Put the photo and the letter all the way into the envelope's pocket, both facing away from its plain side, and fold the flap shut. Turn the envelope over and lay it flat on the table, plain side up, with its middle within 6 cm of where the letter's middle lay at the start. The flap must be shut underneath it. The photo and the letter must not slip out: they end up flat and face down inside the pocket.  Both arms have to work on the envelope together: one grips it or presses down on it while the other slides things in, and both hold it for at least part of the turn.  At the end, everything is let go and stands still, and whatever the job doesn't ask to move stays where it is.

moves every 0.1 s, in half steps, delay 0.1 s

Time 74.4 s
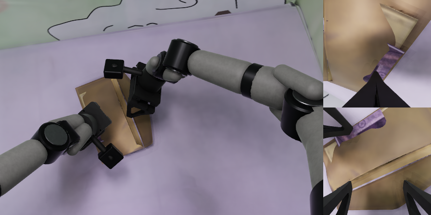C568 R481762358452585478508529595066e561675320 L461767347510592537425531442000e422664270

R532506514480538499500 L483506493
R536510512480538499494 L483506495
R534510512480538499500 L483506495
R532510512480536499495 L487506496
R529508509480536499500 L490504496
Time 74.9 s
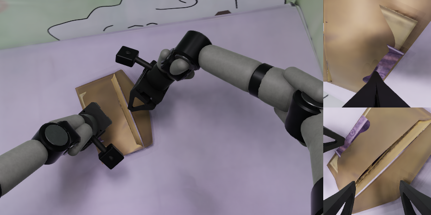C568 R484761360444580480534545583057e564678319 L461767346510593537425531441000e422664270

R531508509480536499495 L494502497
R533510510478536498500 L494500499
R531508507478536498494
R531508507478536498500
R535512508478536498494
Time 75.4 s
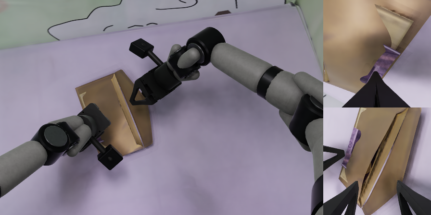C568 R486760361437576484554558561049e567682318 L460768346509593536425530441000e422664270

R532512505478536498500
R528512505478536498495
R526514504480534501500
R524522504488522500500
R524526504494510497500
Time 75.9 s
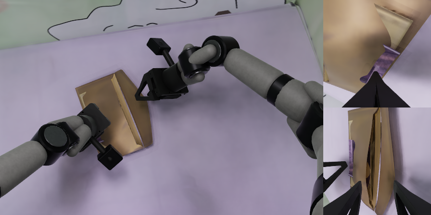C568 R489760362431572490566568533042e571687317 L460768346509593536425530441000e422664270

R519526505499504496500
R519522507
R517522507
R515522507
R515522505496504497500
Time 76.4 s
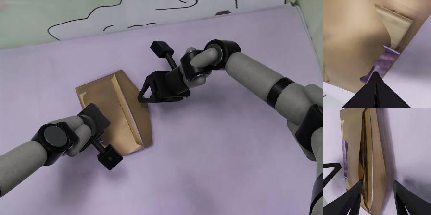C568 R490764362432572490567567532042e571688316 L460768346509593536425530441000e422664269

R515518505
R516514503
R516510503
R516510503
R516510503
R516510503
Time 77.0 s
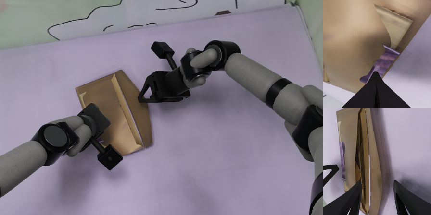C568 R490765363432572491567567530042e570689316 L460768346509593536425530441000e422664269

R512508500
R508504499
R506502501
R504502501
hold
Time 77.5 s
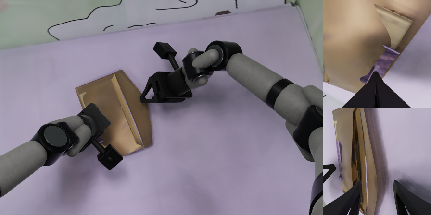C568 R491766363432573490568567530042e570689316 L460768346509593536425530441000e422664270

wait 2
R496502501500502500500 L497506506500502500500
R490506500500506500500 L496510510500504500500
R488508498 L497514508
R485506495 L511508508
R479500494 L513504506
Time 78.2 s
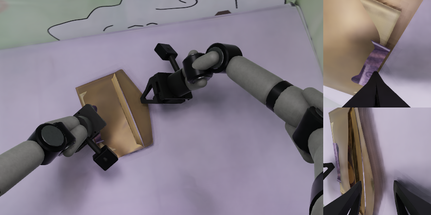C568 R491768363432573492569567528042e570690316 L457770346507593536424529441000e422665270

R475498494 L510504502
R477498492 L510504502
R477496492 L510504502
R477484490503504509500 L510504502
R474468487505508517500 L506504499
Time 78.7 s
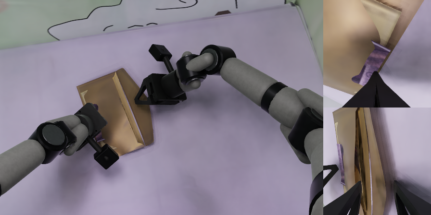C568 R487767362431572493568568527042e570691315 L458770347508593536424529441000e422665270

R474462485504512525500e545498487 L507502497
R480464486502516527500e547500486 L505502497
R469472482502514527500 L505502497
R456474486502512527500 L505502497
R467492482497508518500 L505502497
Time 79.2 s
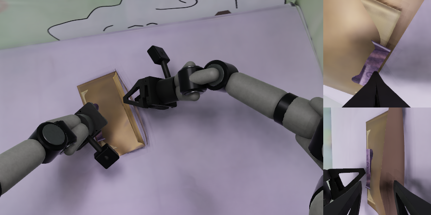C568 R480759359418557503556579524042e577692312 L458770347508593537424530442000e422665270

R472502485498504510500 L503502496
R475506490499504506500 L502502498
R471506489
R475506490501502504500e487502502 L502502498
R481508493e489498502 L505502497
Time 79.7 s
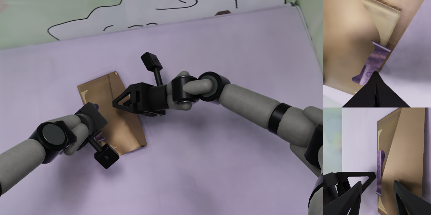C568 R474759357414550506551584520042e577697310 L458770347508593537424530442000e422665270

R491506494 L505502497
R493498503
R493502503
R493506503
R493508503
